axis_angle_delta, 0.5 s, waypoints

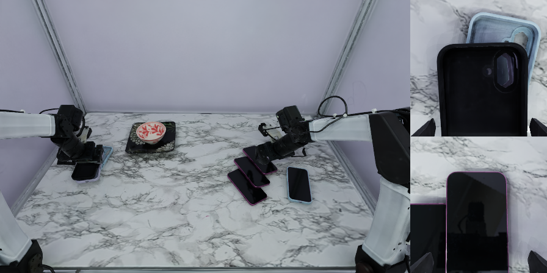R 416 -238 45, 41 30 -86, 43 -90 -11, 89. L 390 413 41, 35 4 -94, 9 -100 -1, 91. Camera -180 -1 645, 76 -1 -65, 0 -100 1

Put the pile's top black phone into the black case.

right position: 0.2 0.1 0.1; rotation: 0.49 -0.86 0.13 0.7; gripper: 9.0
left position: 0.0 0.0 0.0; rotation: 0.94 0.01 0.34 0.1; gripper: 8.9
